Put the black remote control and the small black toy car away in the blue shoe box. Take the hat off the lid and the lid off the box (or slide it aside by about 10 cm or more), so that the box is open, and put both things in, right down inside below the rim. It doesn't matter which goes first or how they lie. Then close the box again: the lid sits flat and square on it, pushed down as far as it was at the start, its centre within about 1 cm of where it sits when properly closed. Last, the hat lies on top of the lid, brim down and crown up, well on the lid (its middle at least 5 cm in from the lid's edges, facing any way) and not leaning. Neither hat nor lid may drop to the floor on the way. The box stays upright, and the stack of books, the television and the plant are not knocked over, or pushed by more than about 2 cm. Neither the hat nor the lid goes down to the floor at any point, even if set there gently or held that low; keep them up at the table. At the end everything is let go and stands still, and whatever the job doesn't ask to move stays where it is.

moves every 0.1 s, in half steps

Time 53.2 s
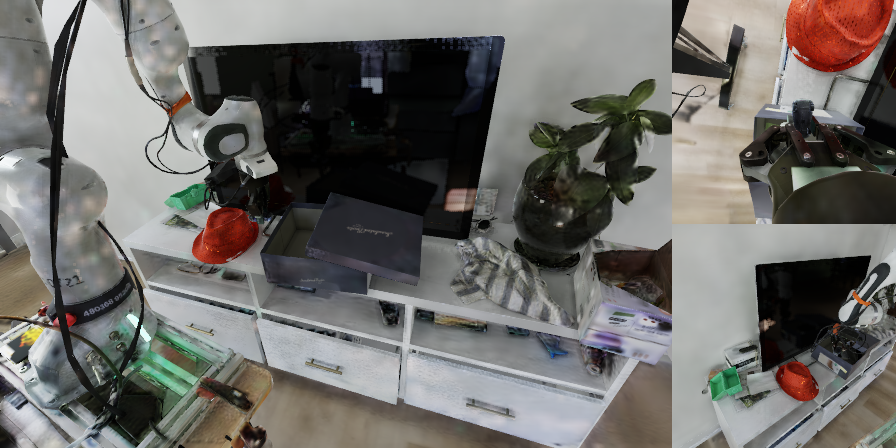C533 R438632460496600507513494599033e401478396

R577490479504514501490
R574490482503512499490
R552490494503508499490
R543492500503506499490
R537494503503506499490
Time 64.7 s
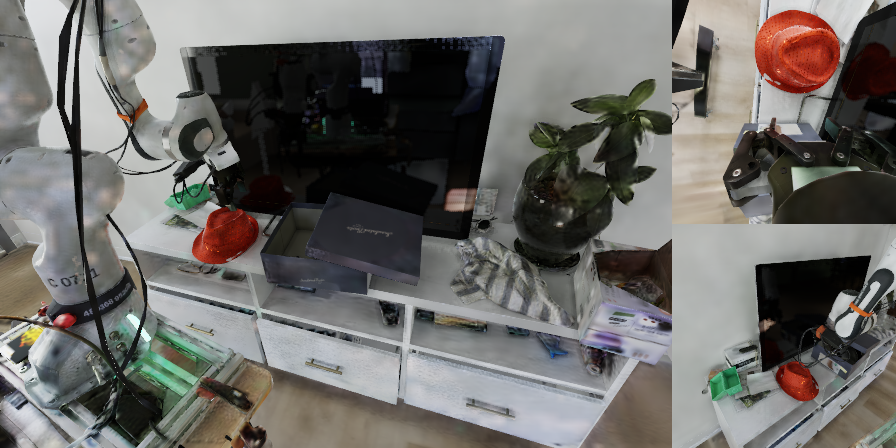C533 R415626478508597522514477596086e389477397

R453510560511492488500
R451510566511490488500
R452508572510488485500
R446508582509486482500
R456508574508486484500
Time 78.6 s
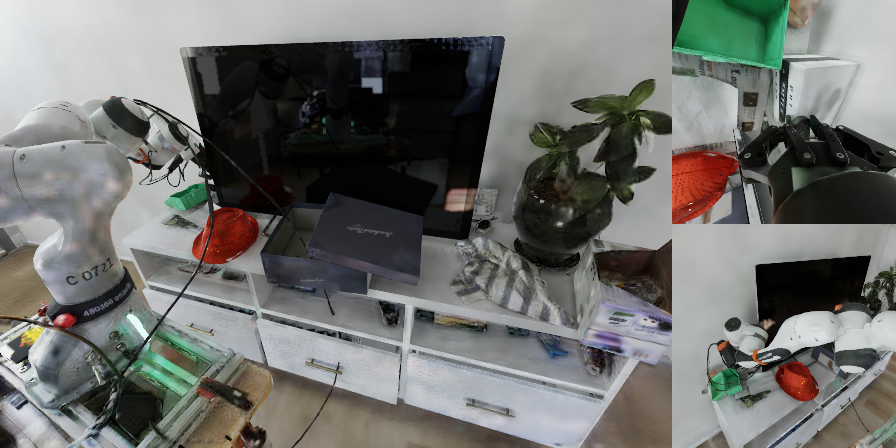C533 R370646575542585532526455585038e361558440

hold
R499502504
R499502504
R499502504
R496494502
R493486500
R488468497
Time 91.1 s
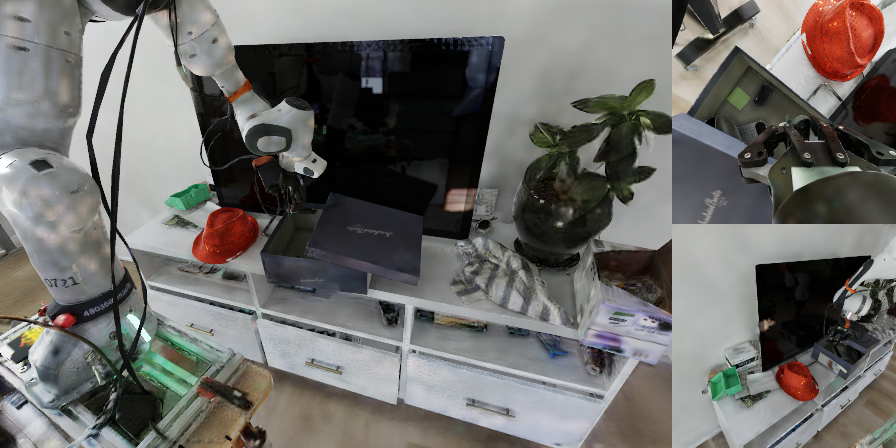C533 R455635473478596518461474588037e413488405

R528598523504520493490
R521578523506520492490
R517584521506526487490
R518586519507532483490
R518570517506526487490
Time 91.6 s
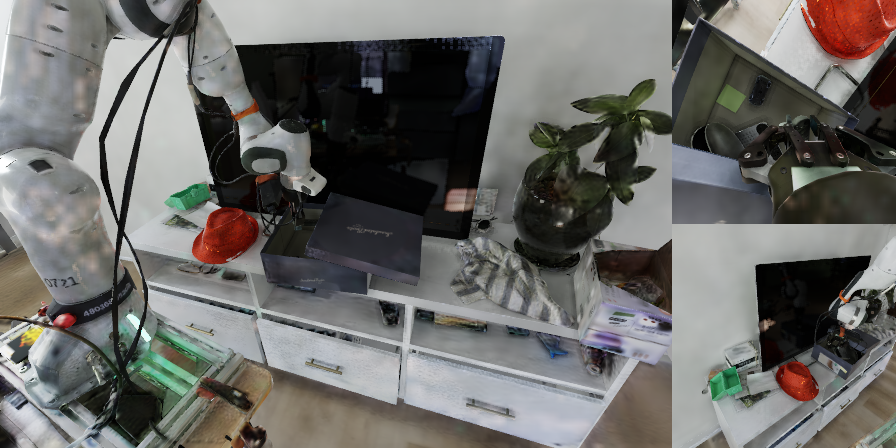C533 R459648475489597524474474593037e418495411

R512572511504526486490
R515568510505524489490
R517564511505524489490
R516554513506518492490
R515550517506514494490
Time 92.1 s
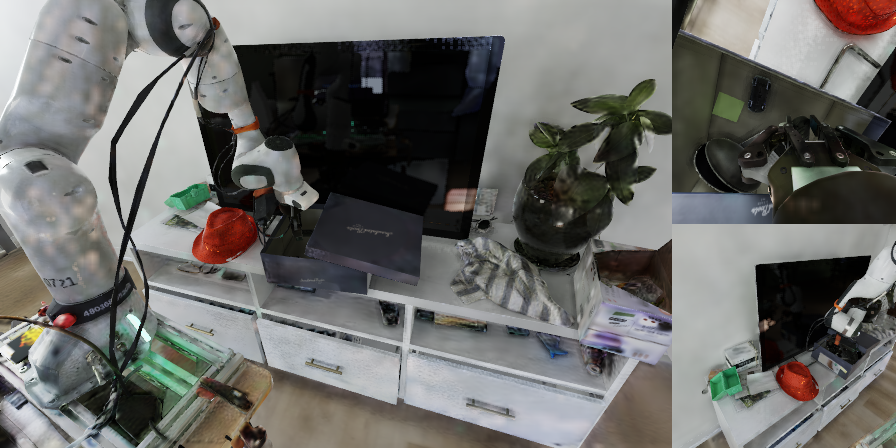C533 R459657474501597526486475596037e422502415

R516546520505510496490
R516542520504506498490
R514538519504504498490
R511536519
R508536520
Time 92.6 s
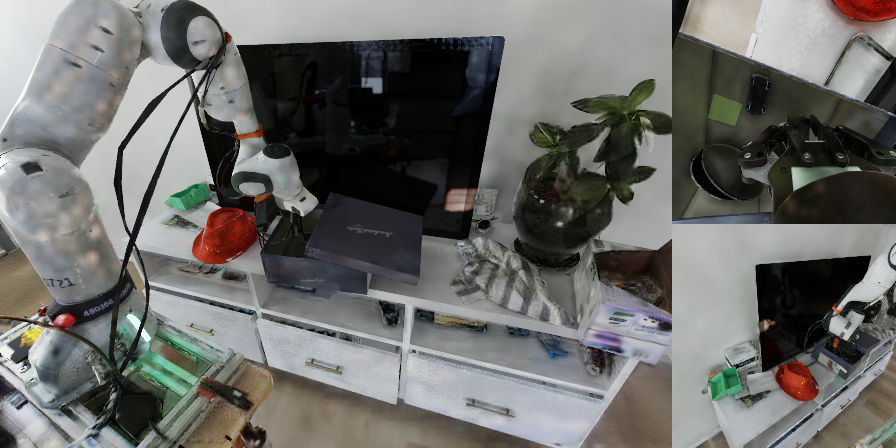C533 R461661474504596526489475596037e425506416

R509536518
R509534518
R509528518
R508524517
R507520519503500502516
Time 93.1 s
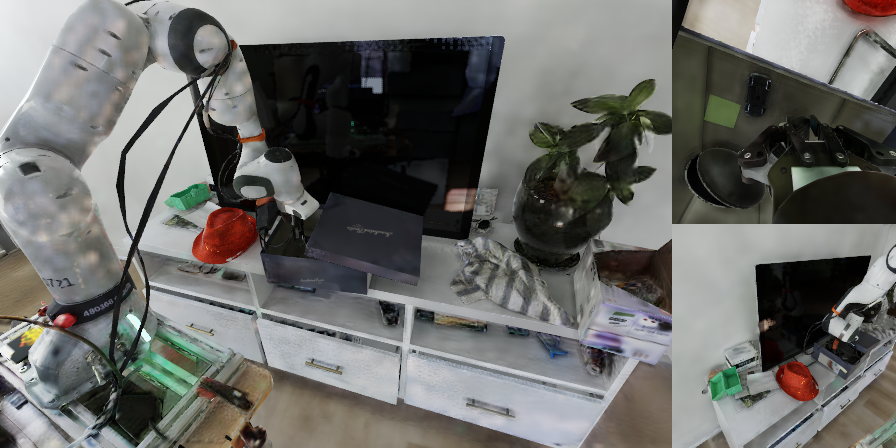C533 R461664475504596526489475596037e427508417

R505516518503500502516
R506516516503500502516
R504516515503500502509e521520497
R502516511
R502514508
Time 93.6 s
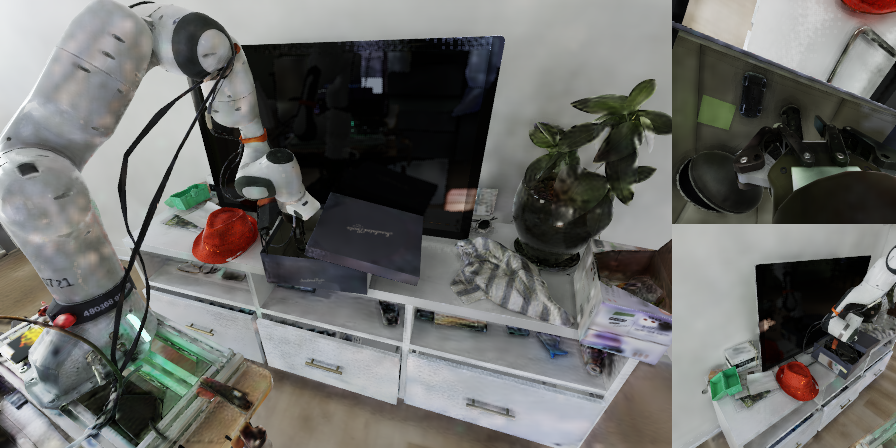C533 R461665476503596527490473596053e428510417

R503510502
R503504502
R499500502
R499496502
R497496501
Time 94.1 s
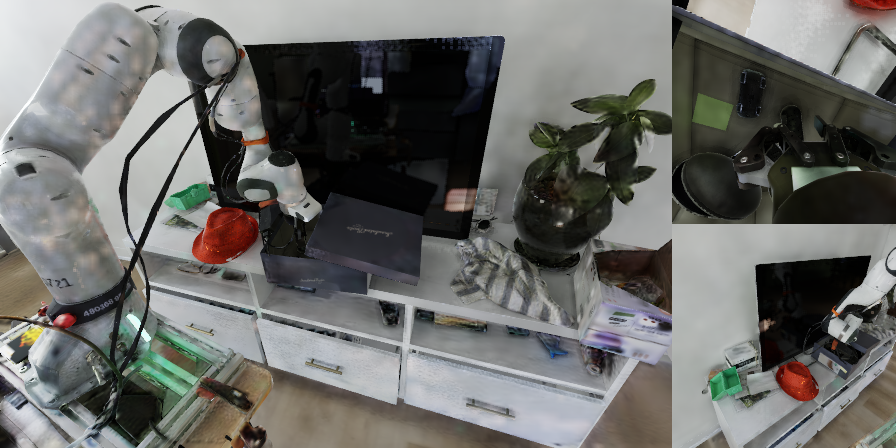C533 R462666477503596528489473596053e430511417

R498496499
R499498497
R498498496
R498498496
R498498496
R498498496
R498498496
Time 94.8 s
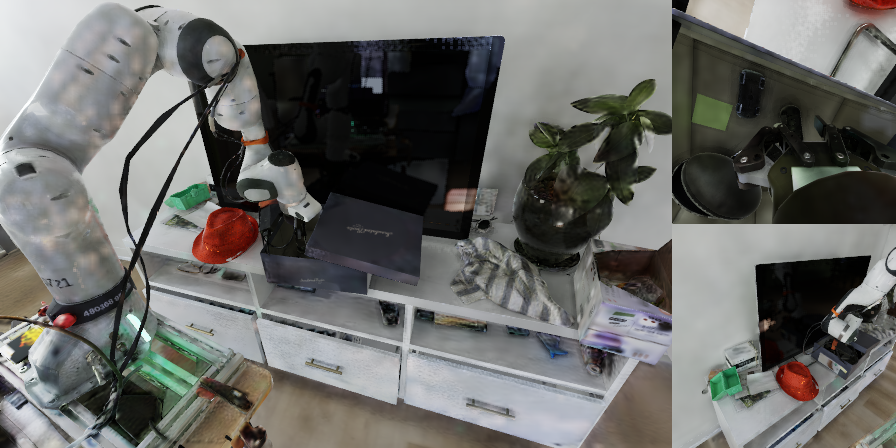C533 R462666477503596528490473596053e430511417

R498498496
R498498496
R498498496
R498498496
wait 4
R500496500
hold
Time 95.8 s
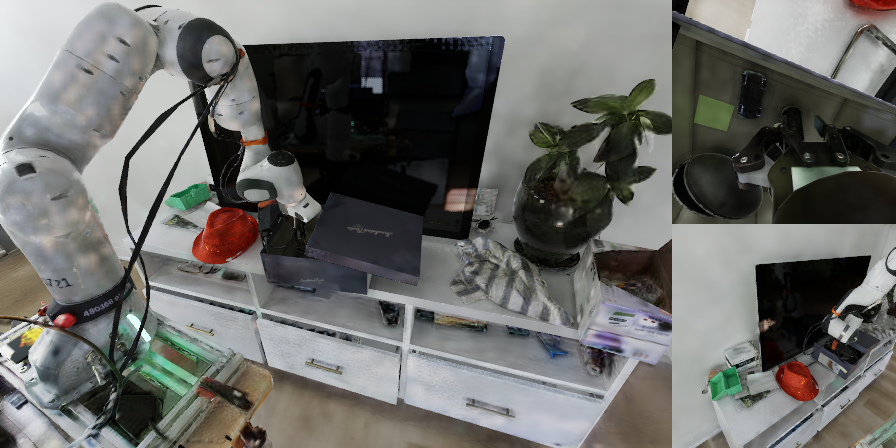C533 R462666477504596527490473596053e430511417

hold
hold
hold
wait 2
R497468498
R494436494
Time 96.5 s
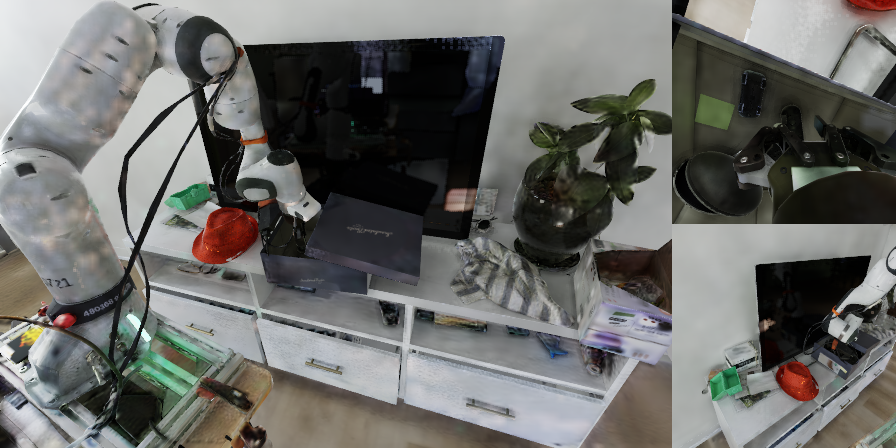C533 R462664476504596528490473596053e428509416

R491392489
R484356484
R480334479497498501515
R473324475496496499515
R476364472485488490511
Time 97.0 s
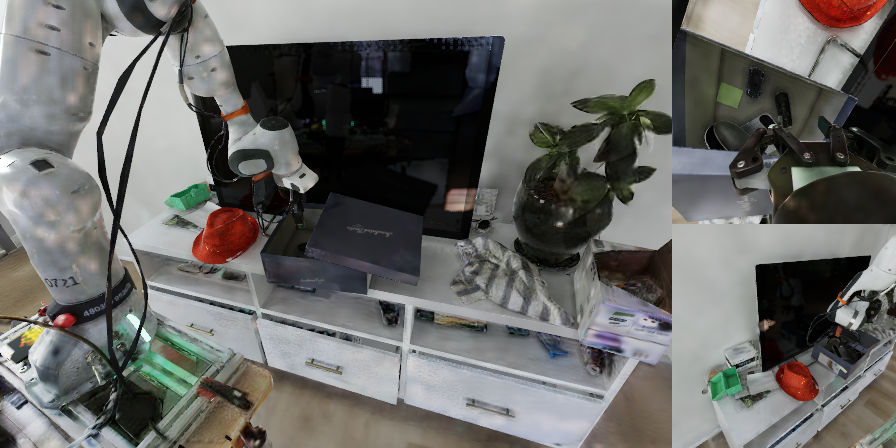C533 R463640475506596526487474596067e413492411

R479408470476480482500
R484452470469476477500
R489482476466474475500
R499494483466472472500
R509494489465470470500
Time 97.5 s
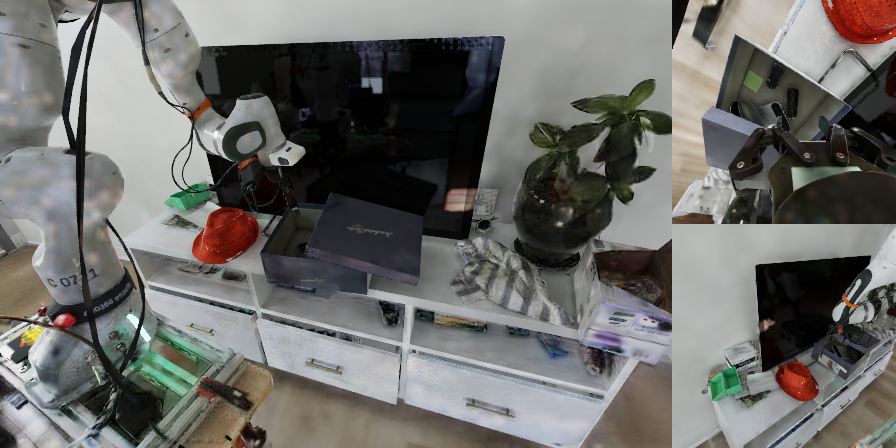C533 R460630470518598510470496595067e396484408

R517492492465470470500
R522492496463470468500
R526492498464470467500
R531490501464468464500
R533486505464468464500
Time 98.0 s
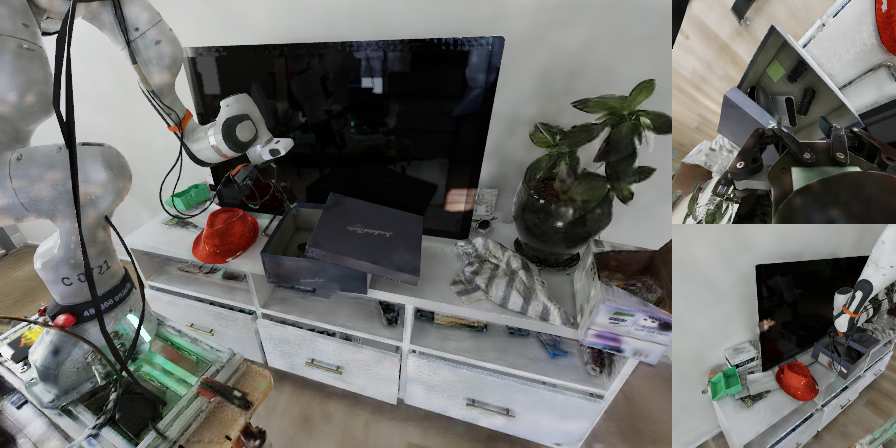C533 R460629465534594494454522586067e383487413

R533484508462466463500
R536480512463466461500
R536476514463466461500
R537474517463466458500
R536472519463466458500
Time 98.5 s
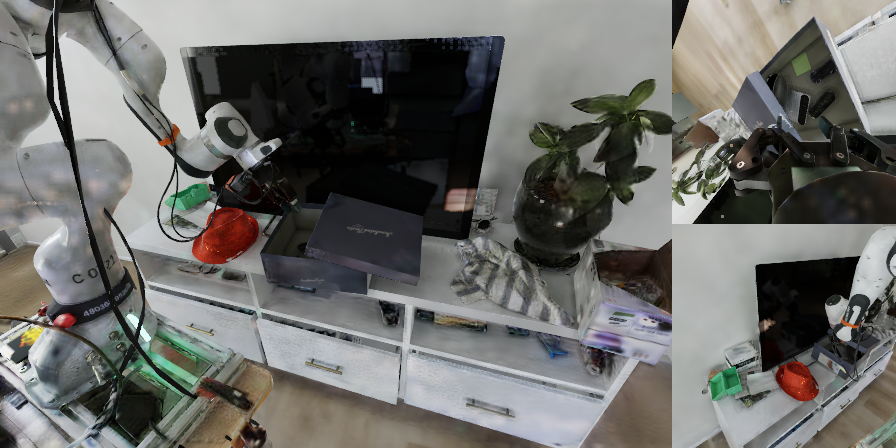C533 R462628462553583483445548568067e368493418

R536470522463466458500e405574535
R535470523463466458500e407578532
R534468525463464458500
R533466527464464460500
R530464527464464460500
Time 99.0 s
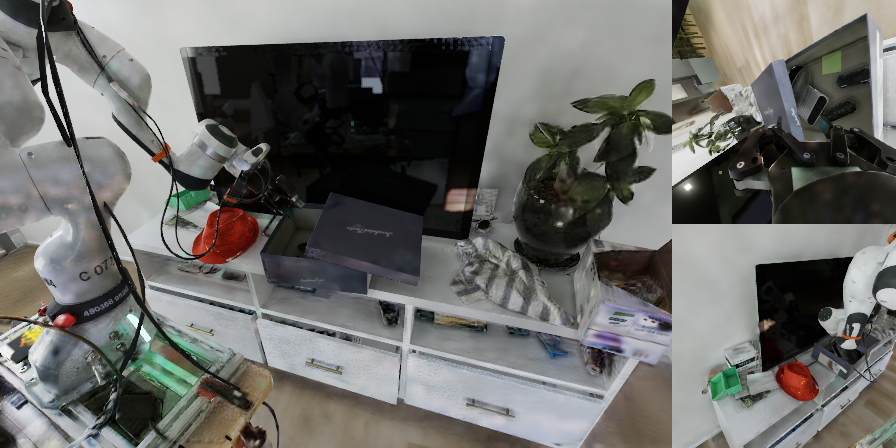C533 R465626459571567479446572544067e353504422

R528464526463464458500
R524466526466466461500
R521468526469468463500
R517472528480478472500
R513476531489484481500
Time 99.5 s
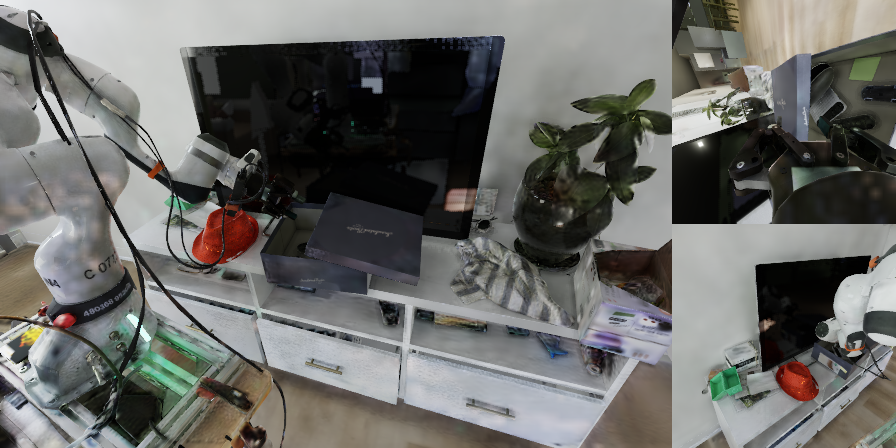C533 R467624458585550480454586522067e341516423

R511478534493490488500
R508480534497492493500
R506482535499492494500
R503482535499492497500
R501488534499494497500
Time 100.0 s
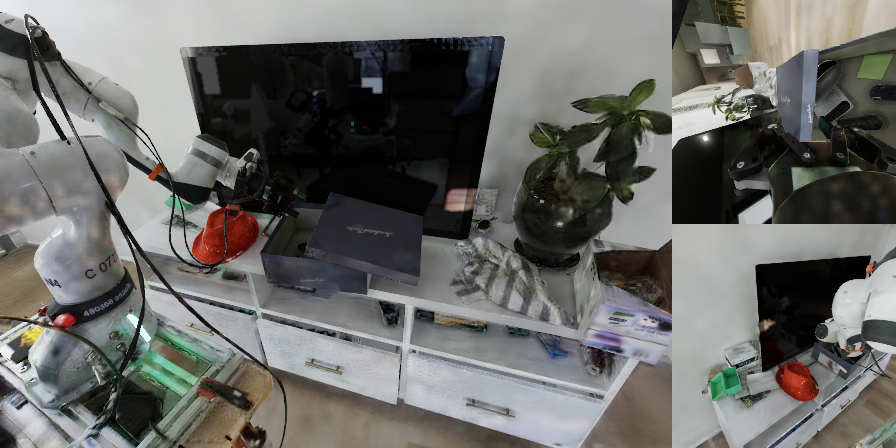C533 R468622459587547482457588520067e339518423

R499492526
R502498516
R502498504
hold
R501500496
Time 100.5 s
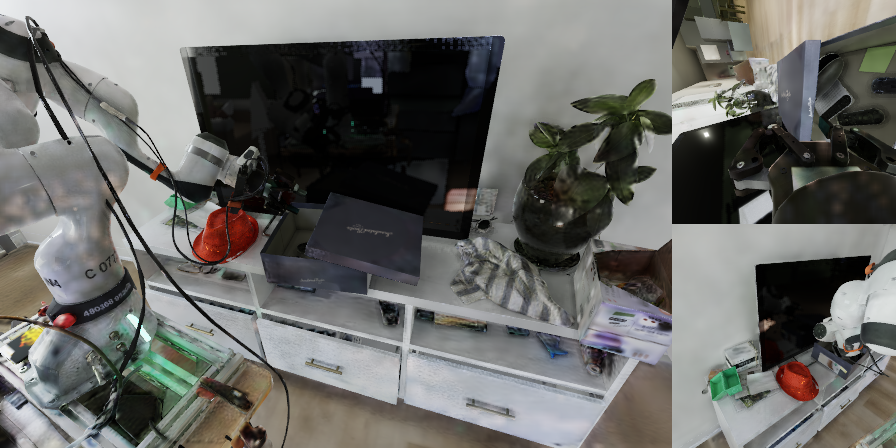C533 R469621462587546484457589518067e339519423

hold
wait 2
R507518497
R513536499499502497500
R520554499
R527568499501502496500
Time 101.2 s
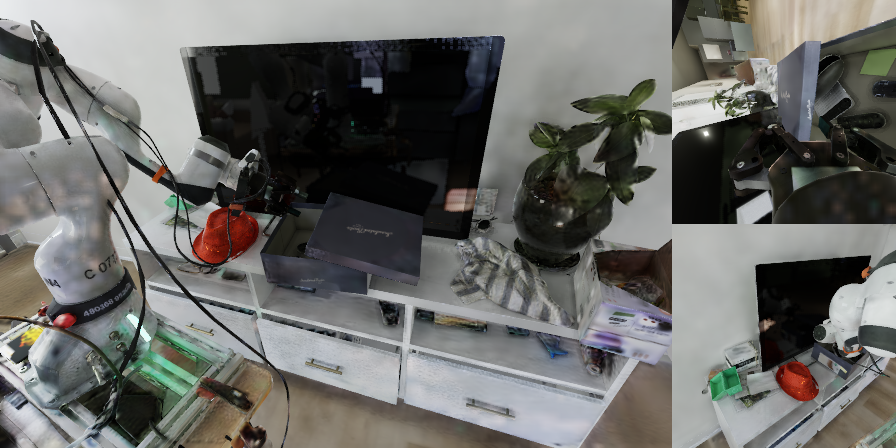C533 R470624461588544482458589516067e339522424

R523558501
R522556503
R520552506505500496500
R517552507506500499500
R514546504507500500500
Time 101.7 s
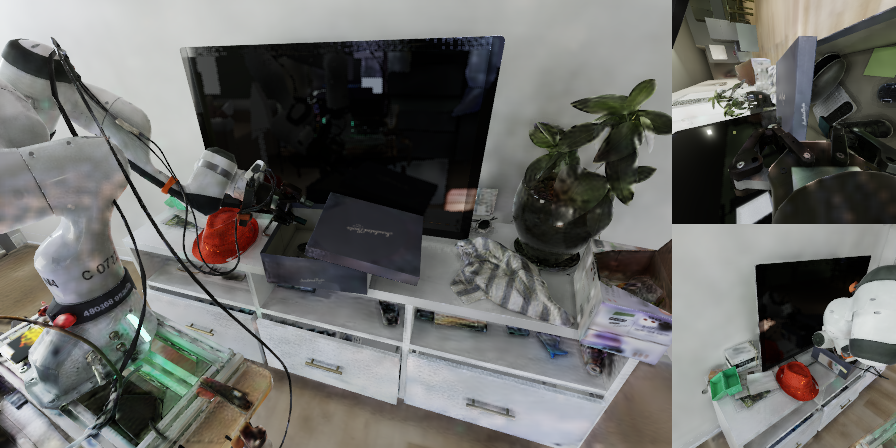C533 R473631461589541481461591514067e340530428

R515542503507500500500
R516536501507502500500
R517534499506502502500
R514532500508502503500
R516530498508502503500
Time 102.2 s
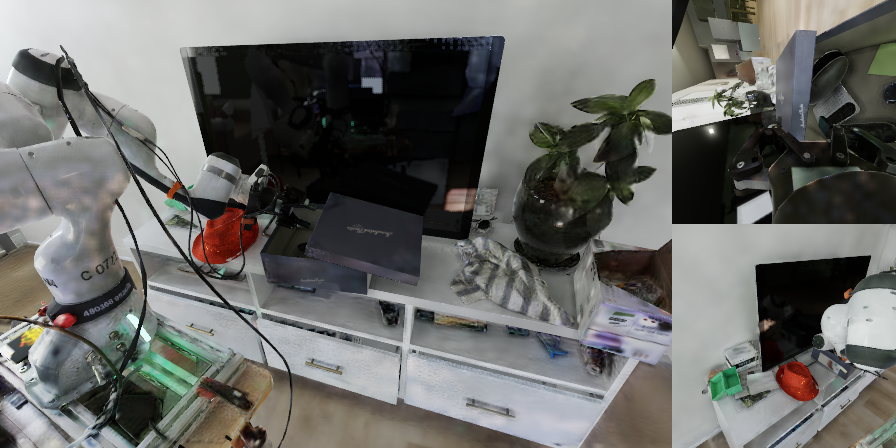C533 R476633461590539481463592514067e341534430

R518528498508502503500
R517528497508502503500
R511526498508502503500
R507526497508502503500
R503524499508500503500
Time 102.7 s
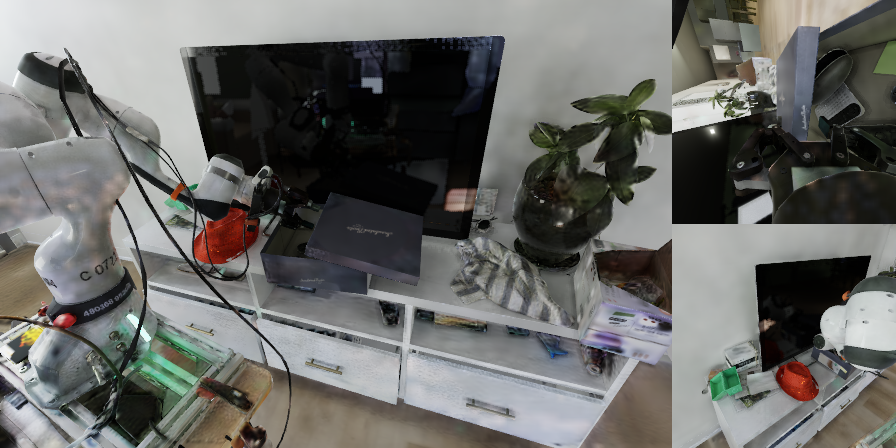C533 R478634461590539481464592514067e342536431

R500524500507500504500
R501524498507500504500
R501522498507502504500
R501520498507502504500
R501514498
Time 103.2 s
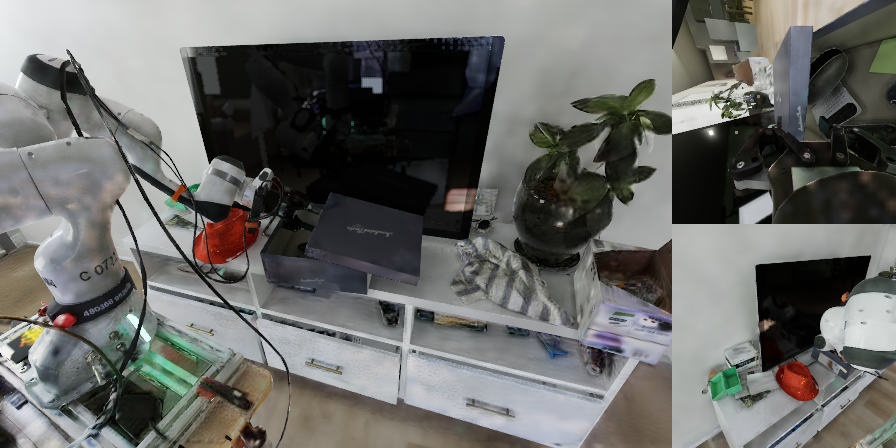C533 R478636461590541482462591517067e343537431

R502506501
R500502500
hold
hold
hold
R498498499498500499460
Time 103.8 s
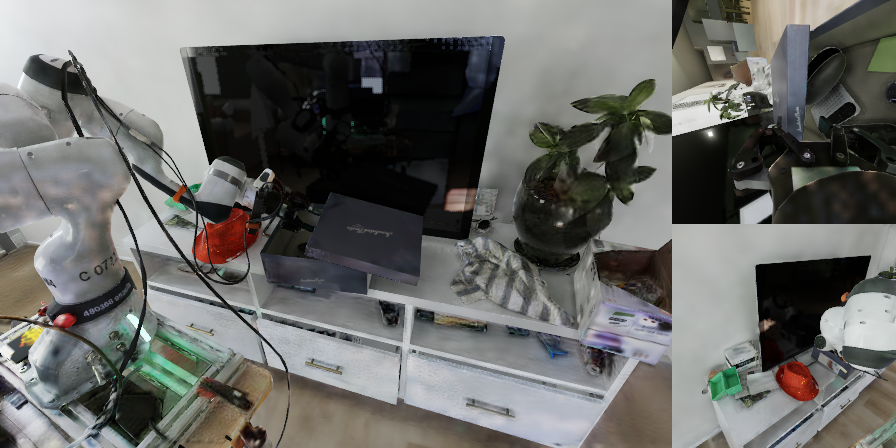C533 R478637461589541482462591518066e343537432

R498498499498500499460
R498498499498500499460
R500498500498500499460
R498498499500500500460
R498498499498500499460
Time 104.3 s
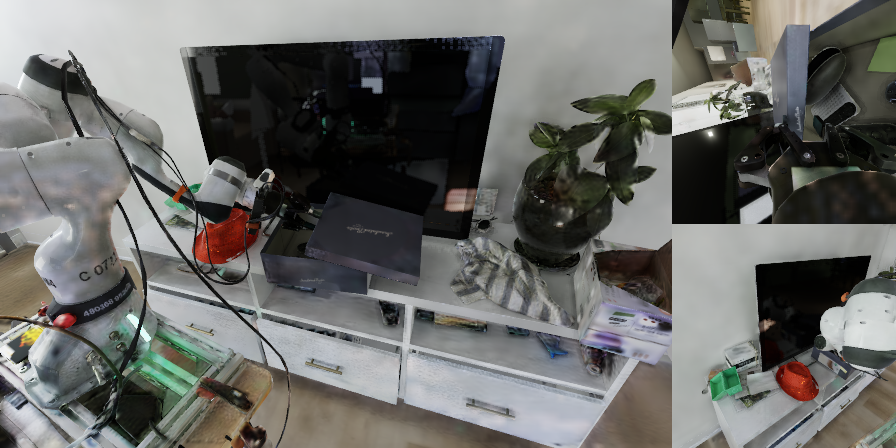C533 R478637461589541482462591518050e343537432

R498498499498500499460
hold
hold
hold
hold
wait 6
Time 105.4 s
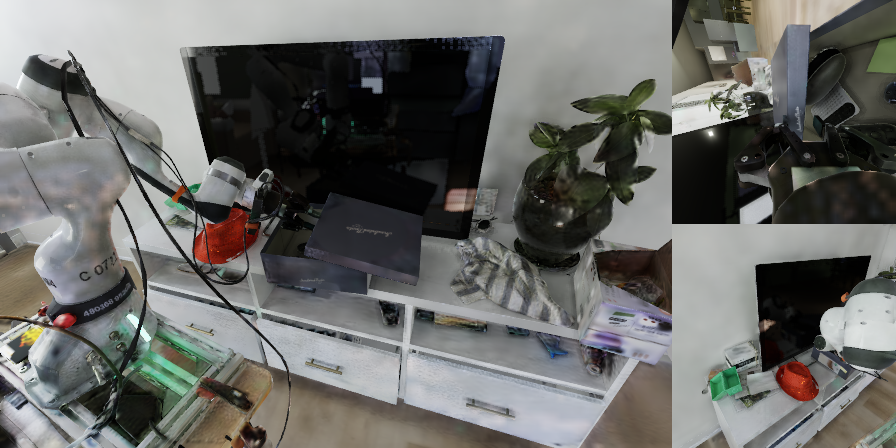C533 R478637461589541482462591517050e343537432

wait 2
R503488499501500503490
R502480497501500506490
R502468497502500508490
R501458496504500512490
R492456494506500513490
R481458497504498515490
R456466502504498512490
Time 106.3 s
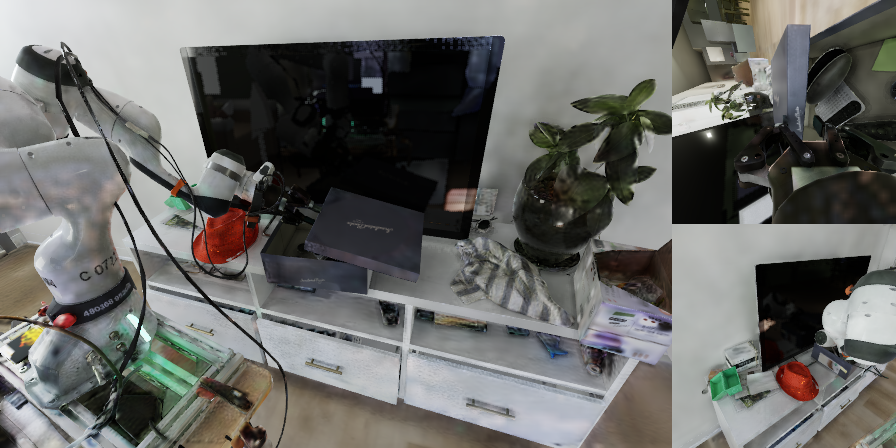C533 R478632461588543482460590518050e343532430

R435476507503498509490
R421480510503498507490
R415482513
R413484512
R414488510502502504490
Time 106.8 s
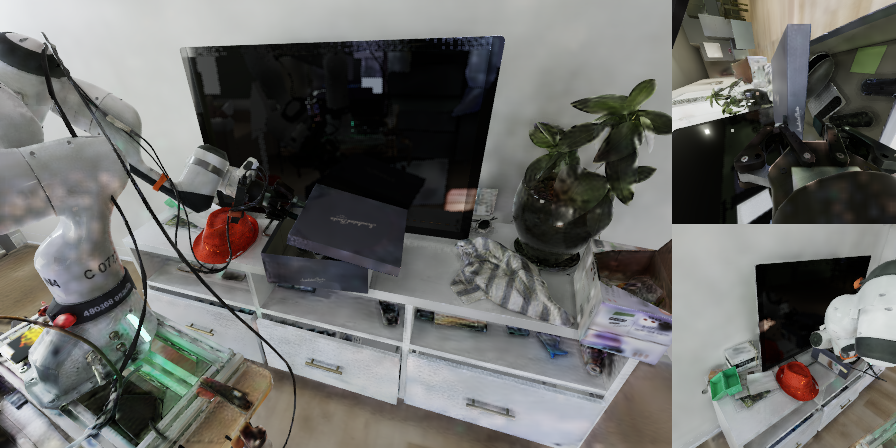C533 R465629465589543484459590516050e337526425

R420490509
R425494508503504502490
R448496502505506503490
R458498501503506502490
R465500503504506501490
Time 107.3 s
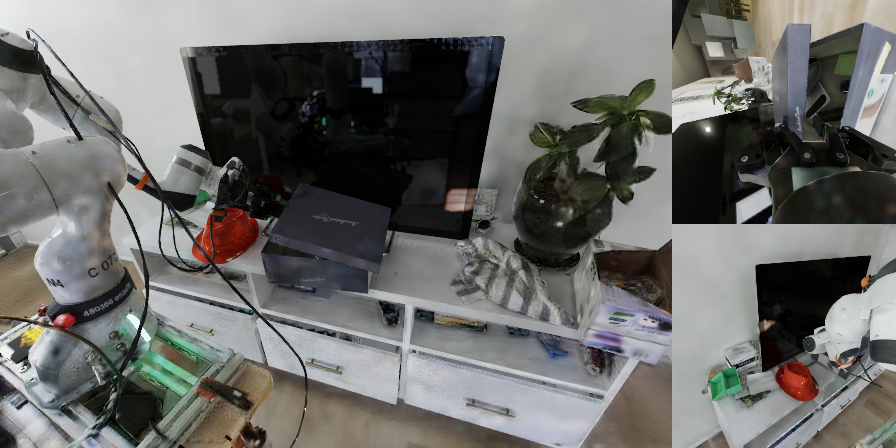C533 R453629466589542484460590515050e332523419

R476500503506506502490
R475500505506506502490
R476500503506506502490
R473500504506504502490
R477500502506504502490
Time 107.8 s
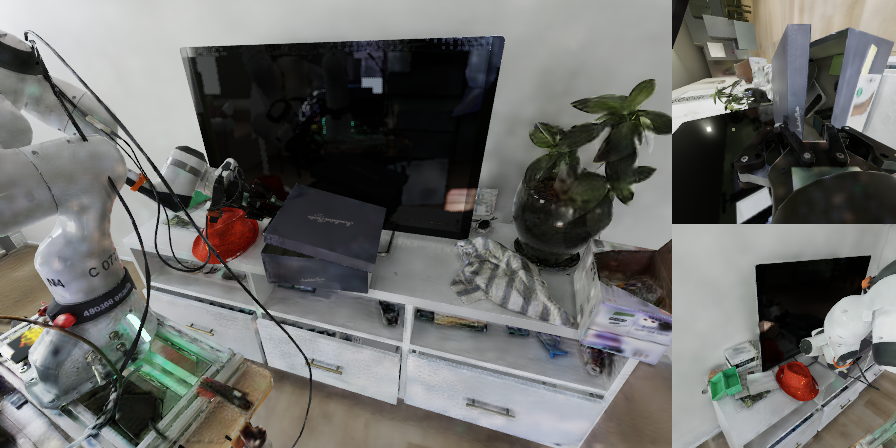C533 R450630467589542483460591514050e331523418

R479500503506504499490
R479500503506506499490
R478500504506506499490
R479500506507506500490
R486498503507504500490
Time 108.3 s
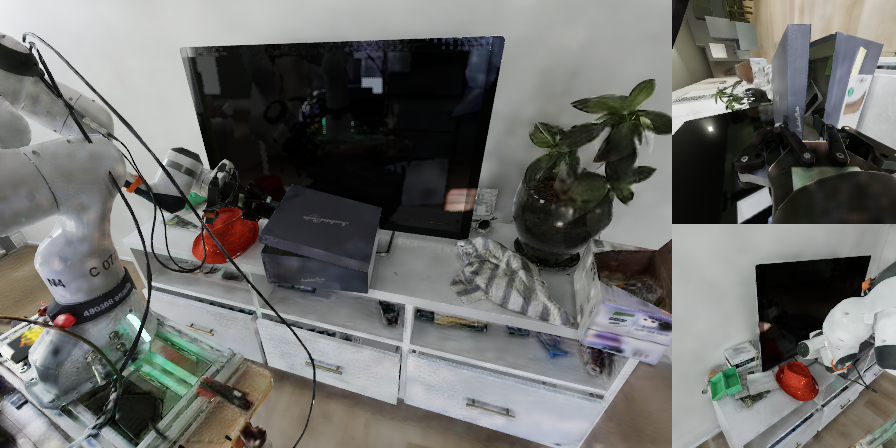C533 R446631468590541483461591514050e330523417

R492498502506504502490
R496496499506504502490
R497496501506504502490
R497496501506504502490
R497496501506504502490
R497496501504504501490
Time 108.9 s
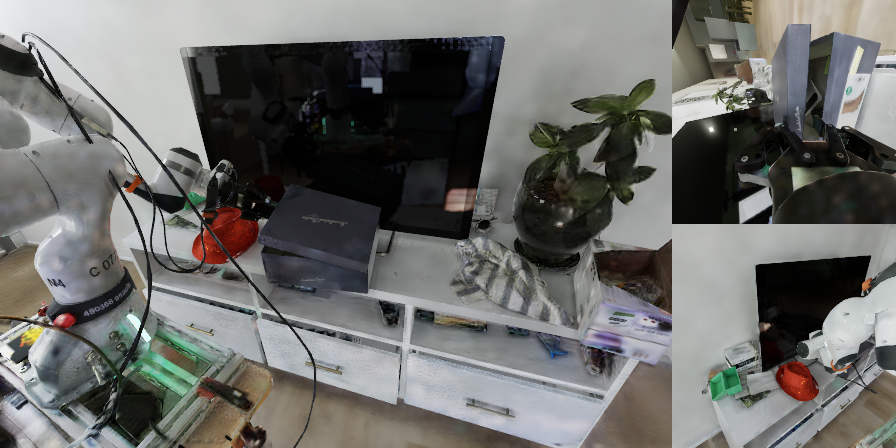C533 R446631468590541483462591516050e330523417

R498496499
hold
hold
hold
hold
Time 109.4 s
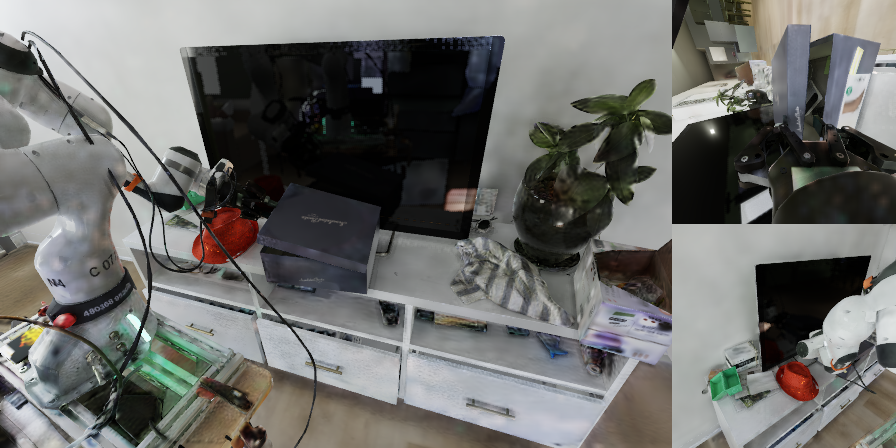C533 R445630468589541482462591517050e330522417

hold
R499508502
R496512502499500497490
R495514504
R492520504
R491524506499500494490
R493526507
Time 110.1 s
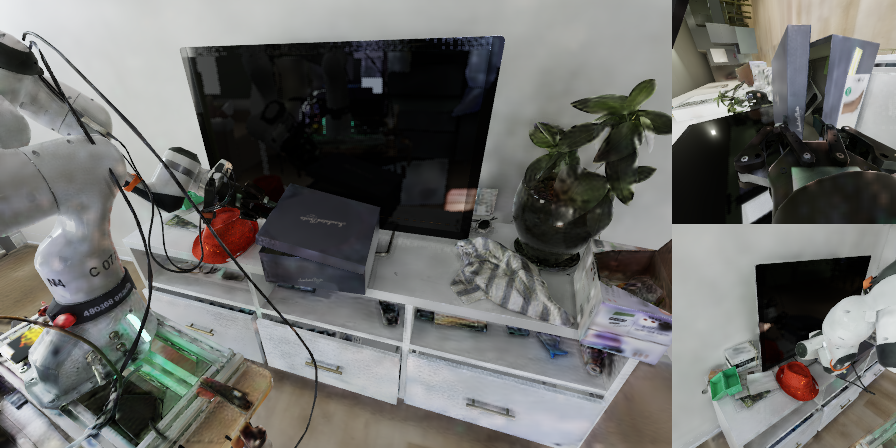C533 R444631468589541481463591518050e330522417

R492528509497498493490
R492530509497498493490
R493530510497498493490
R493530510497498493490
R493532510497496493490
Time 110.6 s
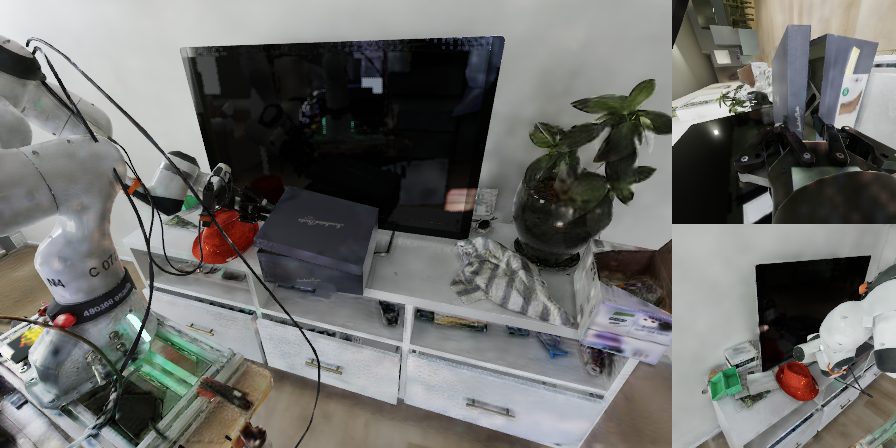C533 R443633468590538480465592518050e330525418

R493530510497496493490
R493532510497496493490
R492534512498496492490
R492534512497498493490
R495536511498498492490
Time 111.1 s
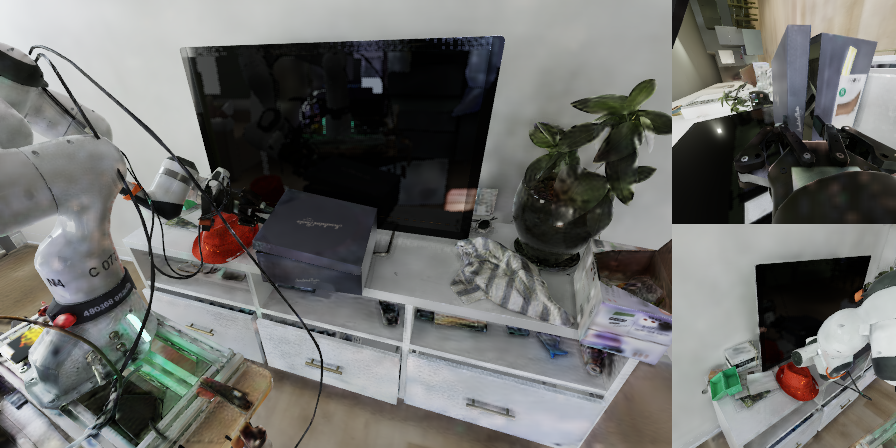C533 R441635469591535480468593517050e329528418

R499536512498498492490
R502534511498496492490
R505536511498496492490
R506538509498496492490
R509536508498498492490
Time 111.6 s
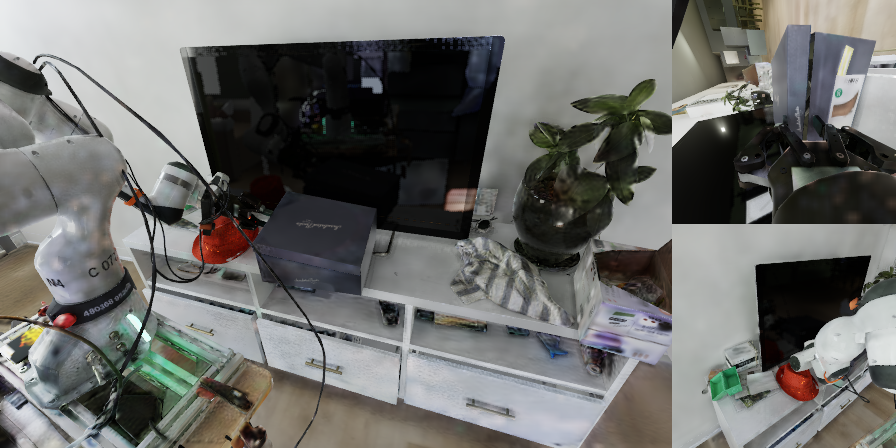C533 R441638469592532479471594516050e328532419

R511538509498498492490
R512538508498498492490
R512536508498498492490
R513532506500496493490
R511528505499496494490
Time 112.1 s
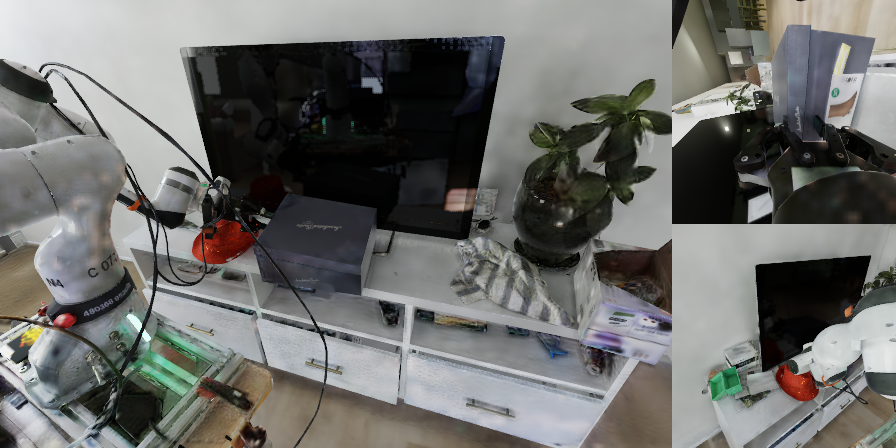C533 R441641470593529478474595515050e328536420

R511524505
R509522504
R509522504
R509520504
R508516503
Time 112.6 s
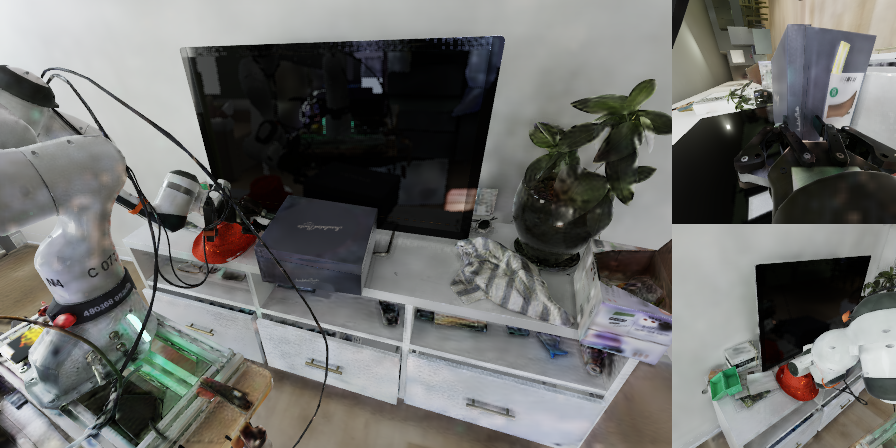C533 R442642470594527479475596514050e327539420

R506512502
R506508499
R504504501
hold
hold
hold
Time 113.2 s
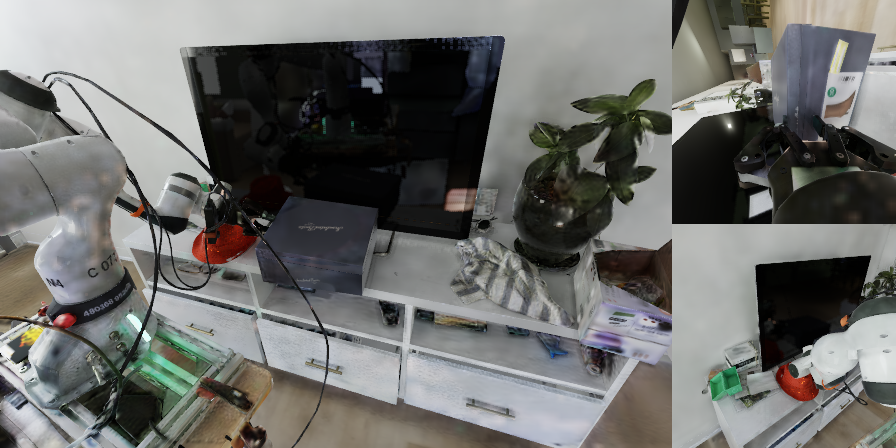C533 R442643470594526480476596514050e327541420

R503502499501500503518
R503502499501500503518
R501502498501500503518
R501496496500500500511
R494490494
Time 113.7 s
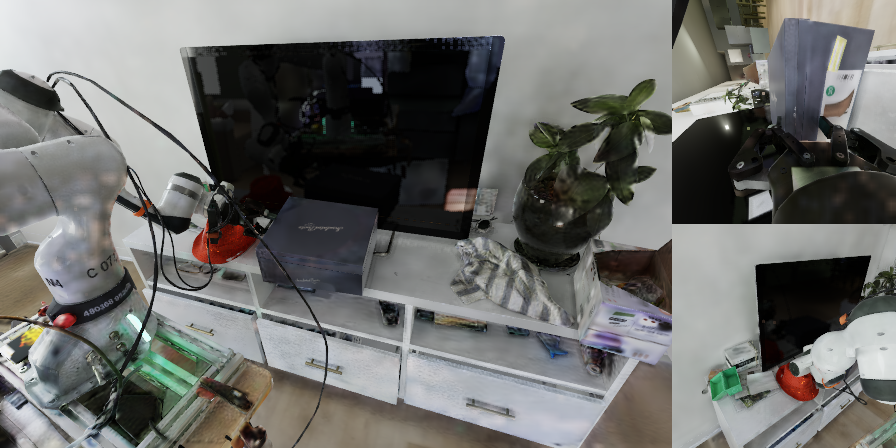C533 R444645471594529480474595515068e328541421

R491490496
R491490496
R491490496
R494490494
R497490493
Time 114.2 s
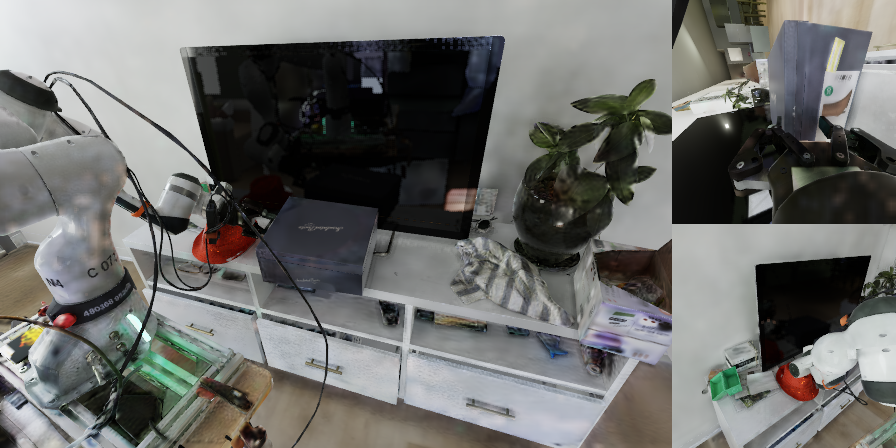C533 R442645471594528481474596515068e327541421

R501490496
R501492498
R482488505
R463486509
R443480517500500507474
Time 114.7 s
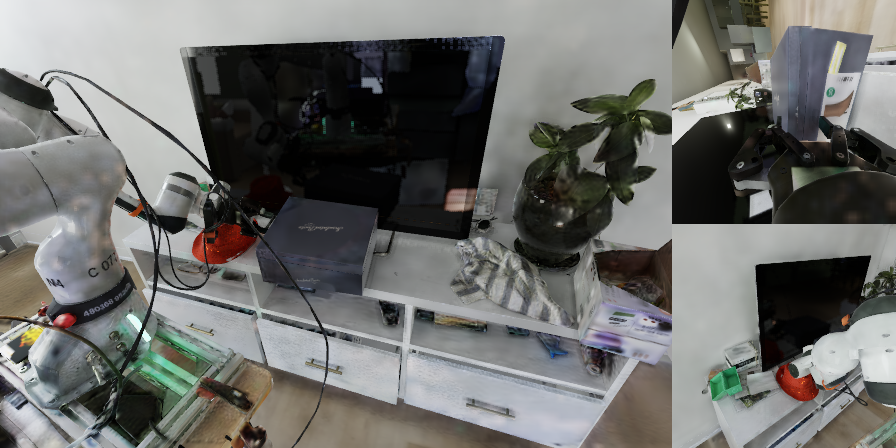C533 R440643471594527481476596515066e327539419

R430476523502500516474
R426466528503498531478
R426458528503498545487
R428454524504498555500
R428456524504496563500
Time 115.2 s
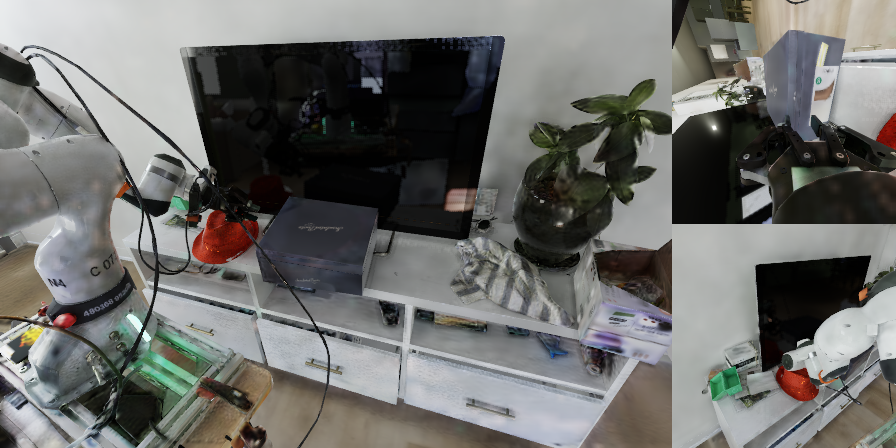C533 R428635477589542484460590517042e328524415

R424466524503496567500
R417474527503494567500
R414486532505494568500
R414492539506492567500
R412500542506492567500
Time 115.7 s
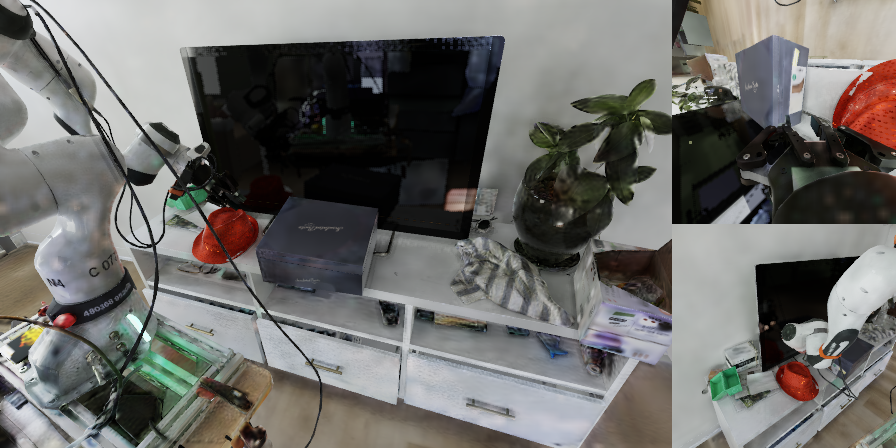C533 R414630483569572488431570519042e342501412

R409506547507492565500
R408508552507492565500
R409508554508490563500
R411506558509490562500
R416502562510490557500
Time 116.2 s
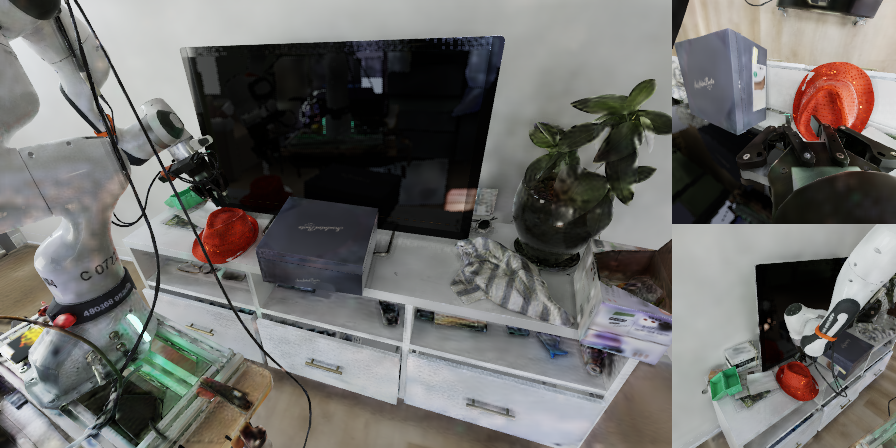C533 R397632490537593492409537519042e358491411

R441500552508492542500
R451500549508492534500
R456506545508492532500
R455510542507492529500
R463510541507492526500
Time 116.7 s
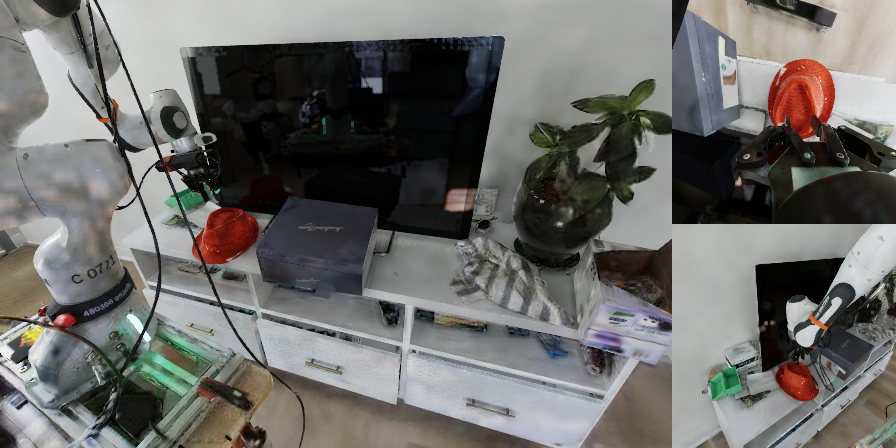C533 R387632495515599496403516518042e366488412

R471508536506494521500
R478508533505494518500
R483508529504496515500
R484508528506496513500
R485508526506496513500
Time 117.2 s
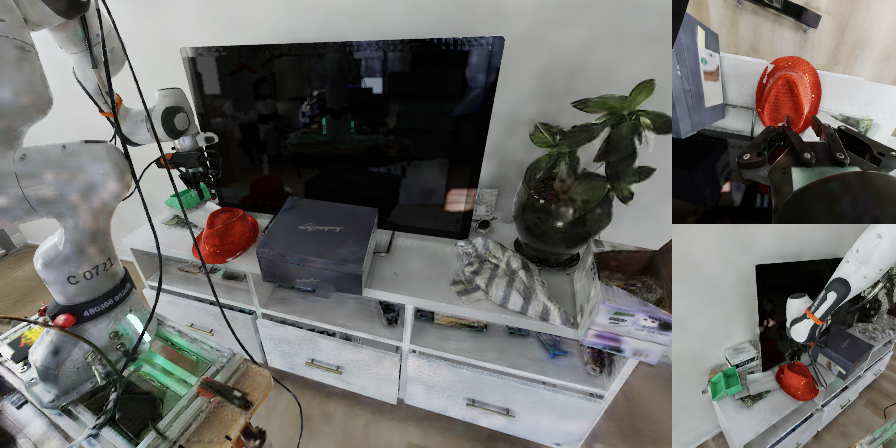C533 R382632498505600498402505516042e369488413

R485510526506496513500
R491510525505496511500
R497510522504496508500
R501510520504496505500
R502510518
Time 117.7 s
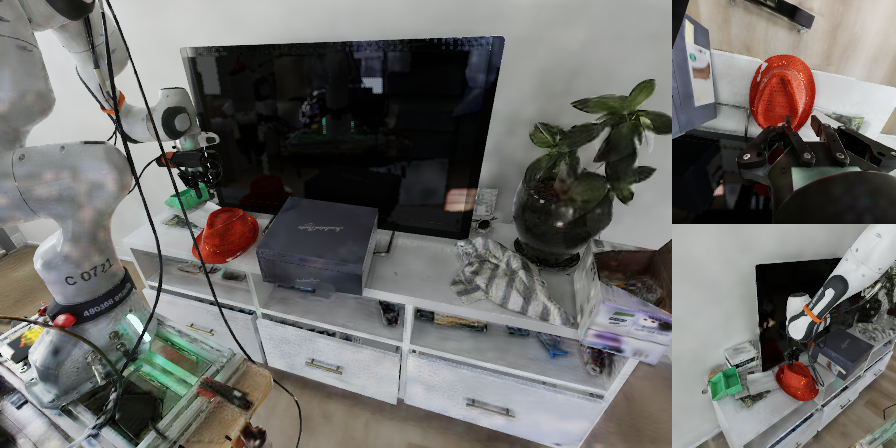C533 R380632499500600498401501515042e371489414

R502510516
R502510516
R503510514
R505510511
R504512508
